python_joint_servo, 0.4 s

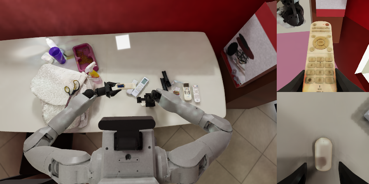R joints -31 -51 66 109 7 -41 57, 406 -115 35, -3 28 -96, 100 9 0, 47. L joints 14 53 -45 -102 -123 24 -46, 464 80 253, 17 -96 22, 98 18 1, 44. Camera 79 -27 1302, 31 -2 -95, -2 -100 1
right.servo_j([-0.533, -0.893, 1.160, 1.898, 0.119, -0.712, 0.988])
right.gripper.move(0.047)
left.servo_j([0.241, 0.925, -0.781, -1.788, -2.152, 0.412, -0.801])
left.gripper.move(0.044)

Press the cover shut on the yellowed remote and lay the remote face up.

right.servo_j([-0.524, -0.876, 1.164, 1.864, 0.125, -0.693, 0.975])
right.gripper.move(0.049)
left.gripper.move(0.000)
